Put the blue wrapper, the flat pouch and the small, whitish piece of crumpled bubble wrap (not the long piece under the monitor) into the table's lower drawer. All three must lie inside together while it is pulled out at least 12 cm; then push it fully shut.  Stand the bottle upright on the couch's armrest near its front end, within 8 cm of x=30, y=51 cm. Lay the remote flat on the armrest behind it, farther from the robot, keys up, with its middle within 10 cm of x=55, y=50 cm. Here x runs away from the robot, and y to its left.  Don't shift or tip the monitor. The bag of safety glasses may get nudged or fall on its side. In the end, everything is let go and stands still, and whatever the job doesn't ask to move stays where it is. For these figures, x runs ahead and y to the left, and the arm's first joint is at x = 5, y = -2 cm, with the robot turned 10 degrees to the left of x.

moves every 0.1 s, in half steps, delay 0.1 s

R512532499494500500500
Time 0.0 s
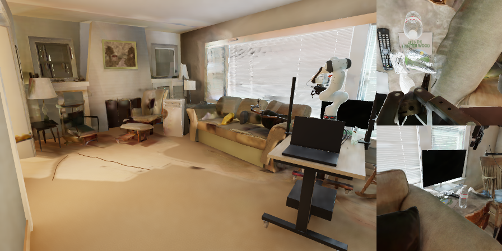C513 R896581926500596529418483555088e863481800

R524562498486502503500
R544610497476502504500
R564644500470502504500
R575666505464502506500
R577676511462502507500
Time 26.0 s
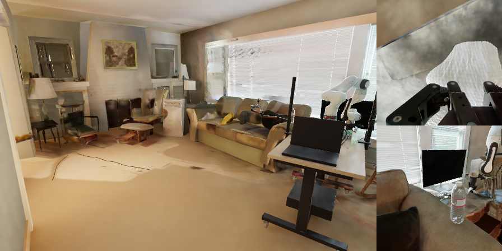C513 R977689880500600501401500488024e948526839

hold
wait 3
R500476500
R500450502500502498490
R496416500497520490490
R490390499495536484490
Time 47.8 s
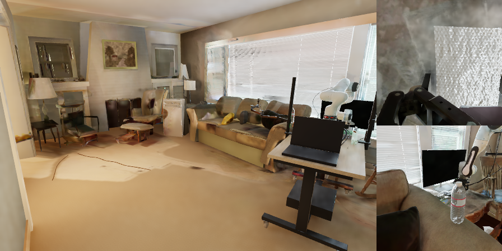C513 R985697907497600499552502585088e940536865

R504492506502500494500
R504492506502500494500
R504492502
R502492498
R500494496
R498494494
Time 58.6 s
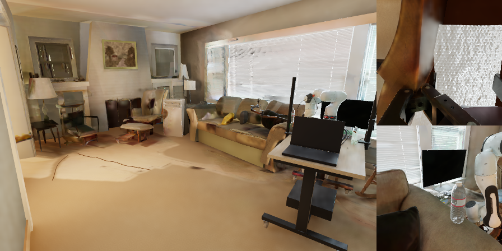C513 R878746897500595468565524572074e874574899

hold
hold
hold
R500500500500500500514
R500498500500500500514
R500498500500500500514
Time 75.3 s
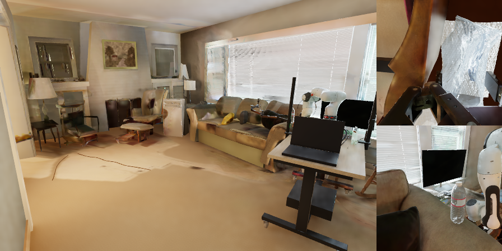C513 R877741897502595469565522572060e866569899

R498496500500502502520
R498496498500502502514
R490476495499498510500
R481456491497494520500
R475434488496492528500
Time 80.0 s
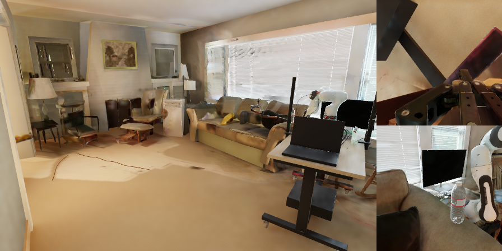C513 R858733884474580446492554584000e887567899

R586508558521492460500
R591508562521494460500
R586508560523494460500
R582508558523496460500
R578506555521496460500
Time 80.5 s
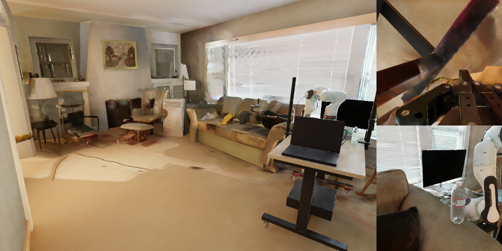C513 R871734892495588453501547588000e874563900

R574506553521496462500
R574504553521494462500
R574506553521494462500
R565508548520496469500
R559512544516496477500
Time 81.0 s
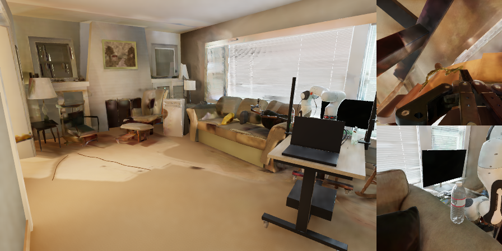C513 R883732900519590461510538592000e860562899

R551518537513496487500
R549520535510496493500
R540522529508496497500
R532524524508496497500
R523524518506496500500
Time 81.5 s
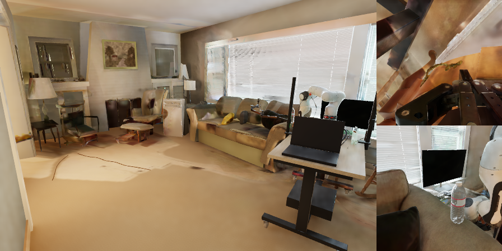C513 R888731903524590464512534593000e856563898

R523524518506496500500
R523524518506496500500
R523524518506496500500
R523524518506496500500
R523524518506496500500
R509518507505488510514
R492510497501480518506
R477498488498472530500
R465484480497468538495
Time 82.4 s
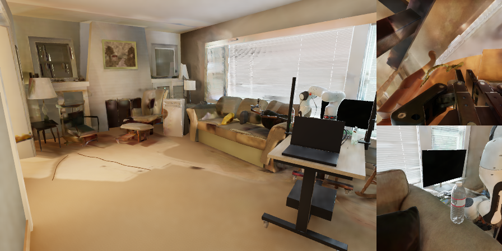C513 R887731902522590464507536593008e857562898

R456442473499476540507
R454406471503484538507
R458364471504492534515
R460334469506494534509
R472318470512494527515
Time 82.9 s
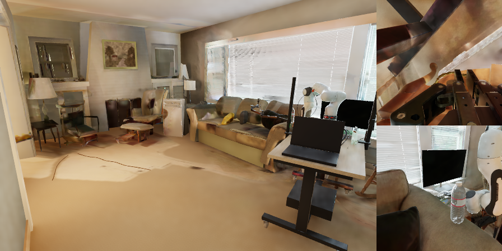C513 R881718897507593463492537592020e869546898

R486310473518492523508
R504308476523492516515
R517310479529492512508
R550328497531482510516
R579346511531472508509
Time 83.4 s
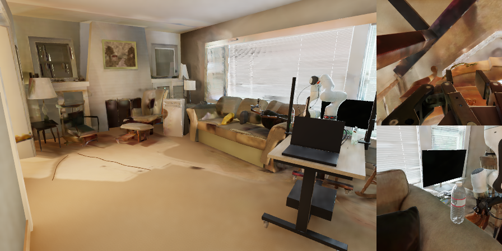C513 R882690894499596472488528595037e879519889

R615386534528462504516
R642422550524456502508
R655452563522452500514
R659472571522450498507
R662484577520448497514
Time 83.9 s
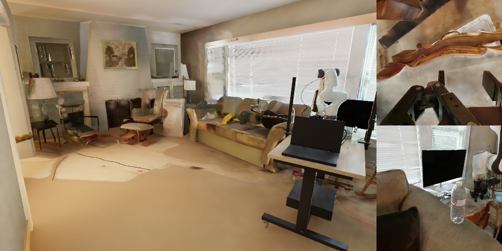C513 R904671899502599485468514594058e890501875

R662490583520448497508
R662502585520446497514
R664514587520446497508
R658534585520448497518
R654552585520448497511
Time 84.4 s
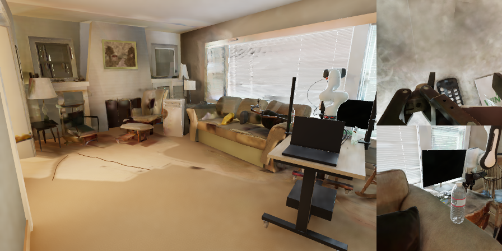C513 R938666911507600498440506580079e906503869

R628562579518454499509
R601564573516460499500
R560554560514472499500e563568516
R532542550512482499500
R509530541510488499500
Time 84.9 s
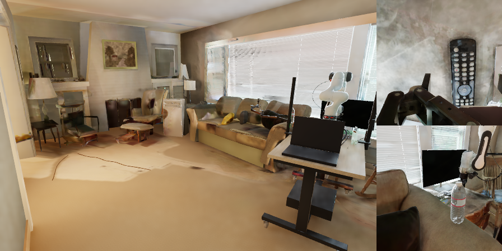C513 R956672917508600504427503569088e920511868

R503520536508490499500
R504514532508492499500
R506514528508492499500
R506514522506494500500
R505512514
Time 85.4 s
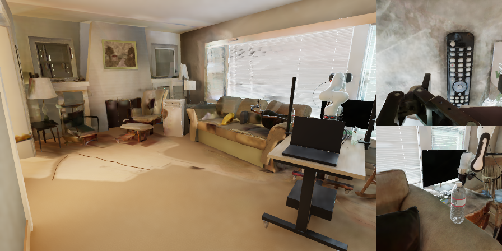C513 R956674921508599507424501565088e921514870

R503508508
R502504502
hold
R500496498
R500496498
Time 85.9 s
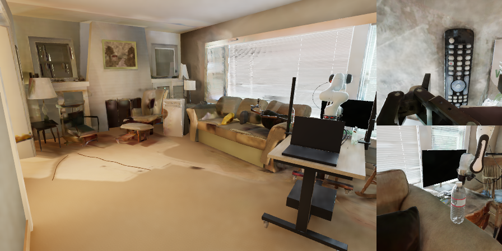C513 R957676922508599508424500565088e922516870

R498496498
R498496498
R498496498
R498496498
R498496498
R498496498
R498496498
R498496498
R498496498
R498496498
R498496498
R498496498
R498496498
R498498496
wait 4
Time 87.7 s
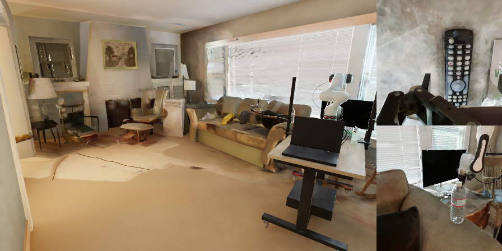C513 R956675922507599508424500565088e922516870

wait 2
R504520504500500500492
R508538505500500500492
R511560509500498500483
R515578515500498500490
R519586519502496500491
R521588521
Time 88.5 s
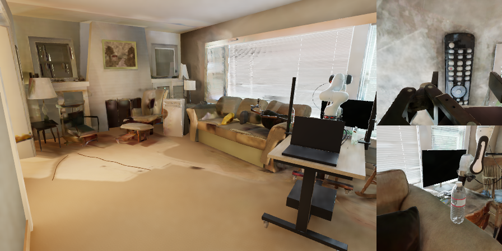C513 R956680921506600507424500565069e923518871

R521582519
R521578519
R519560517
R517544515
R515532513
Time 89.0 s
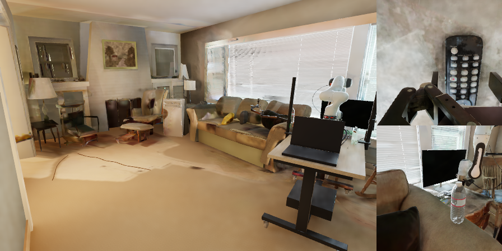C513 R957690923506600507423500564070e926527875

R515524511
R513522509502498496460
R513522509502498496460
R509522507502498498460
R504518506502498498460
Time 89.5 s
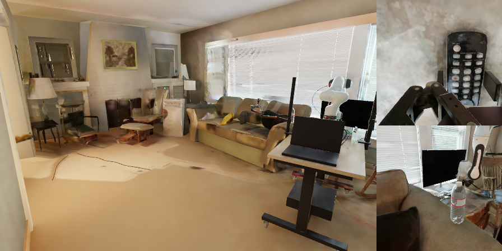C513 R958692924507599508423500564048e926529876

R504512504500500500460
R502512500500500500460
R500512500500500500460
R500512498
R500512498
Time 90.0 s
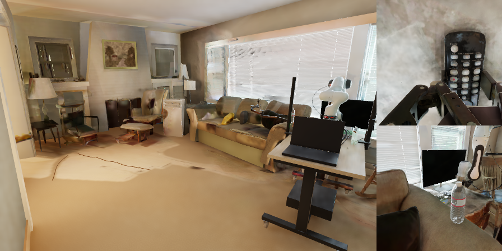C513 R959692924507599509423500564048e926528875

R500510498
R500488496
R500464494
R499430488
R497398484
R490350473
R481312457
R453294457496502502490
R427286459
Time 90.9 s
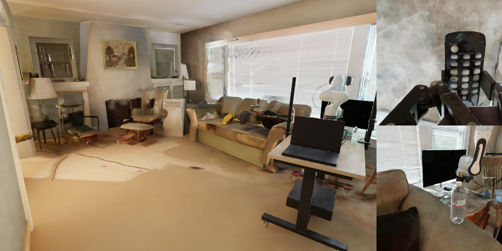C513 R960677925509599511423500564048e923519871

R384318480494504502490
R352352500494508502490
R329392518494512502490
R320418533496514500490
R325434544496516500490
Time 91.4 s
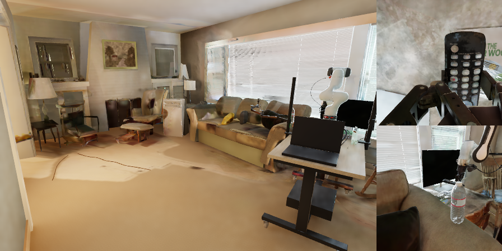C513 R937651932508599512424499565048e906498863

R339442551496516498490
R358448562496516498490
R371452575496518496490
R388460594496518496490e429500523
R397468609496518496490
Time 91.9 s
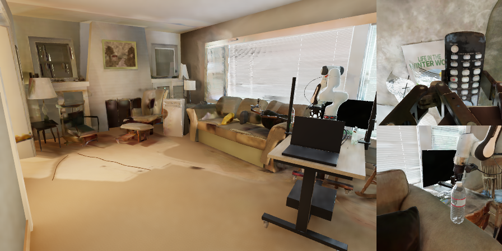C513 R908645946508599512428498570048e892495867

R406482625496516496490
R413496634496516496490
R420506642496516496490
R424510648496518496490
R432512639498516496490
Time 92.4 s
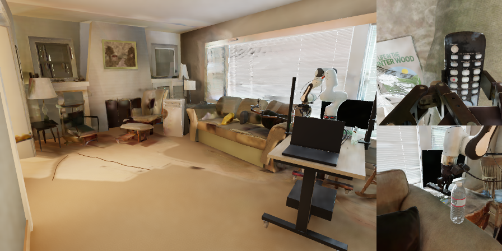C513 R888642971510599512433498574048e882501876

R439512631498516496490
R462528593496514496490
R482544561496512496490
R502544532496510496490
R513538515496508496490
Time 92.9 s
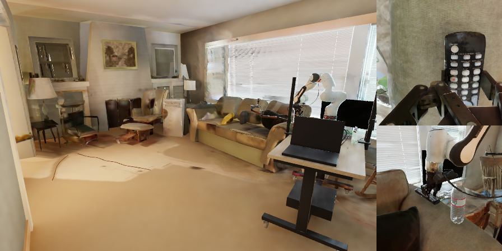C513 R875650990511599511437498577048e876515887

R517522507496506496490
R514512505498506496490
R512498503500506498490
R512496499498506498490
R512496497498506498490
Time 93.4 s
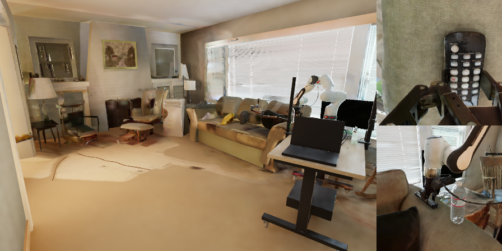C513 R876654991511599511437499578048e876520890

R512496497498506498490
R512496497498506498490
R512496497498506498490
R510496497498506498490
R510496495
R508496495
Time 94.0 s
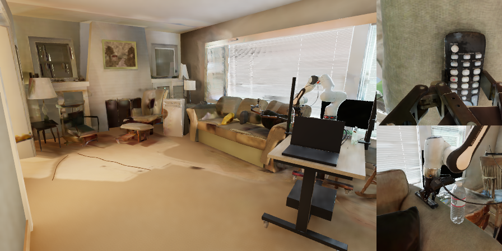C513 R877654991512599510439499579048e876520890

R504496496
R502496496
hold
hold
hold
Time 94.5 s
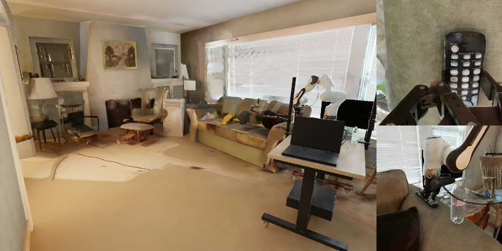C513 R877654991512599509440500580048e876520890

hold
hold
hold
hold
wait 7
R498496498500500500526
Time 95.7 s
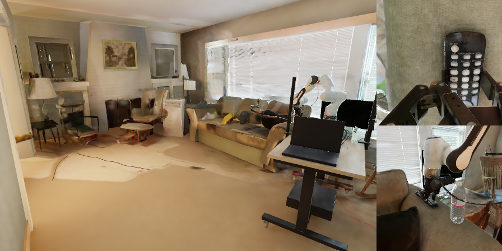C513 R878654991513599509440500580048e876520890

R498496498500500500526
R500496498500500500526
R500498498500500500520
R500478498500500500511
R500454496
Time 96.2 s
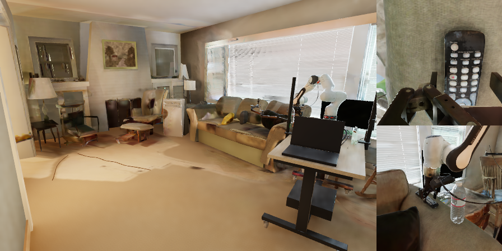C513 R877653991513599510440500580074e876518889

R502424498
R502402496
R502402494
R499414492
R497448490
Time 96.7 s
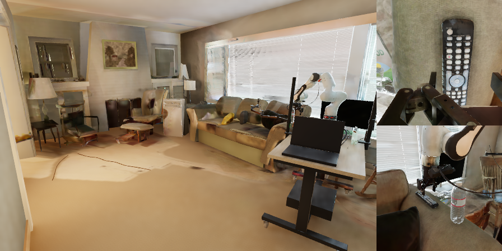C513 R878639992514599510440500580074e876512886

R497478492
R497500492
R498510496498496504500
R496512498
R496508502
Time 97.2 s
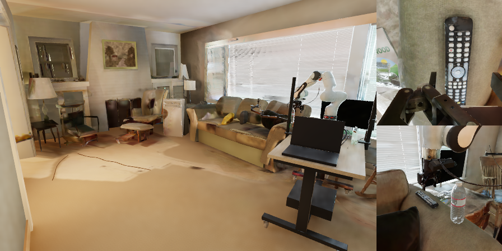C513 R878633991514599510441501580074e876508882

R494506504
R494506504
R494506504
R496506506
R498506506
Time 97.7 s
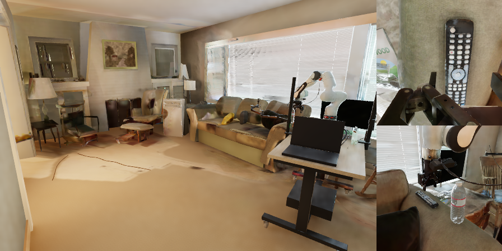C513 R878633991513599509439501579074e877508882

R498504506
R500504506
R500504506
R500502506
R500502506
R500500504
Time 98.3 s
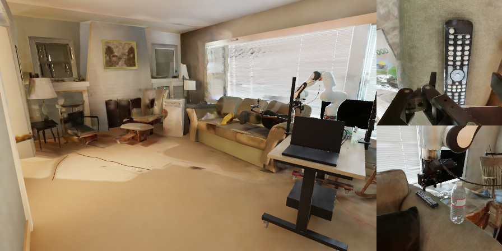C513 R878634991512599510439500579074e877509883

hold
hold
hold
hold
hold
